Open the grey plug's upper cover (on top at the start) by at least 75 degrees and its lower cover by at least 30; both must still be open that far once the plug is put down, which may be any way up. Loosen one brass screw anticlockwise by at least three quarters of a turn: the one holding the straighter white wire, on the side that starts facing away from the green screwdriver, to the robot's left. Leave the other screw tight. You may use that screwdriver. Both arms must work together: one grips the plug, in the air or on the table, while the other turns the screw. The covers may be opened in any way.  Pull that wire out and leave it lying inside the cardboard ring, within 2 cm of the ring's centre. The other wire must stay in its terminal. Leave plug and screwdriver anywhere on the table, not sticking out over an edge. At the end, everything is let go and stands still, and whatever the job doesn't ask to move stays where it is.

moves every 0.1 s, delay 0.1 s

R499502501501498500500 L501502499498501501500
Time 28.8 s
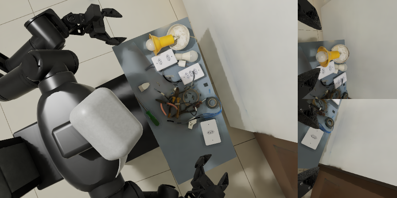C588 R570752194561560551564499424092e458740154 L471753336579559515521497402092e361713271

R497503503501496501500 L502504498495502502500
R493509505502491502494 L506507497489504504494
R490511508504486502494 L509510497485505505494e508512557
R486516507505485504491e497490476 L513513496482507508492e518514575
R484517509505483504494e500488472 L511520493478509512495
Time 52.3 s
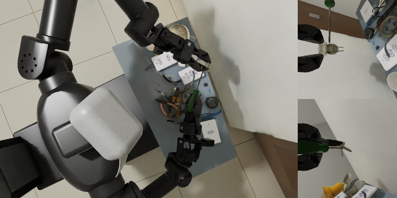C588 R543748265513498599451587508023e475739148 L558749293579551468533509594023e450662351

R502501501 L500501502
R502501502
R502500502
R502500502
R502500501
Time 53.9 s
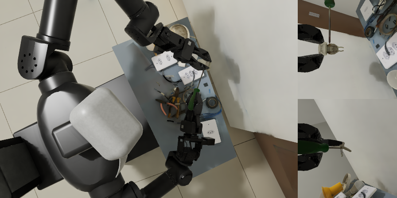C588 R544749266513498599451587508023e476739149 L559749294580551469532508594023e450662351

R502499499
R502499498
R501499498
R501500498
hold
R501500499
R500500500
R500501501
R501501502
R501501502
R501500502
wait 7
R500501501
R501501502
R501501502499500496490
R500501502497499493490 L500500498
R500500501494498485490 L499499497
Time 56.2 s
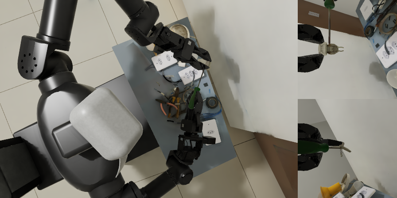C588 R544749268512499599454589507023e477739149 L559749295580552469531508595023e450662351

R500500500492498477490 L499499496
R501501499489497468490 L500498495
R501501499487496461490 L500498495
R501500498486496458490 L500498495
R501499498486496459490 L500498495
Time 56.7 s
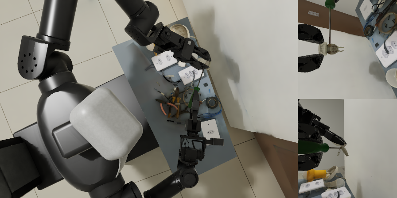C588 R544750268510511599508599488023e480738147 L559749295580552470531508595023e450662351

R501499498486496459490 L499498495
R501500499486496459490 L499498495
R501500499486496460490 L499499496
R500500499486496459490 L498500496
R500500499486496459490 L498500496
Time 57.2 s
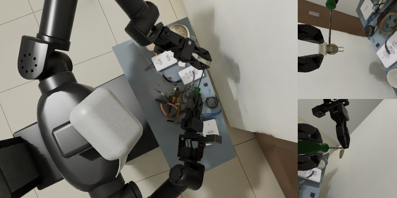C588 R545751267518527595574559469023e482734139 L559749295580551469531508595023e450662351

R499501500486496459490e503489485 L498500496
R499501500486496459490e505489486 L498501496
R499500499486496460490 L498501496
R499500499485496460490 L498501496
R500500500485496460490 L498501496
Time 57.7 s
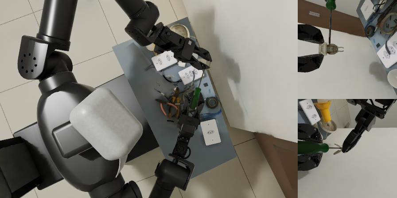C588 R546751267535531589594482470023e486727131 L559749295580551469531508595023e450662351

R500500500486496460490 L498500497
R500500500486496459490e513492497 L498500497
R500499500486496459490e511495500 L499500497
R500499500486496460490 L499500497
R500499501486496460490 L499500497
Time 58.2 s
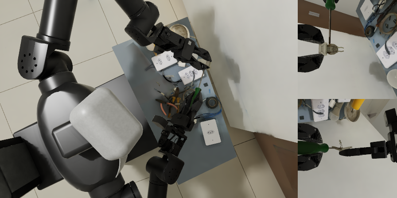C588 R547750266549521585553416490023e494723129 L559749294580552469531508595023e450662351

R500498501486496460490 L499500497
R500498500486496460490 L499500497
R500498500486496459490 L499499497
R500498501486496459490 L499499497
R500498501487496460490 L499499497
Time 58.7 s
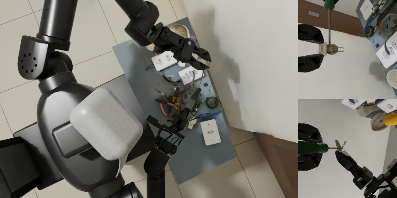C588 R547749266552504586479404517023e498722131 L559749294580552469531508595023e450662351

R500498501487496459490 L500499497
R500498501487496459490 L500499497
R500497501487496460490 L500499498
R500497501487496459490 L500499498
R500497501487496459490e505499503 L500499497
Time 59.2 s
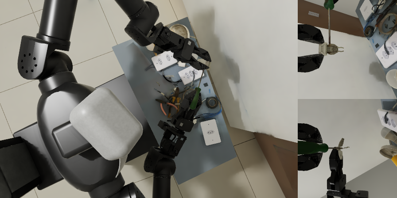C588 R546749267542490590418452532023e502723133 L559749294580552469531508595023e450662351

R500497501486496459490 L500498497
R500497501489497466490 L500498497
R501497501492497473490 L501498497
R501497501495498482490 L501498497
R501496501497499489490 L501498497
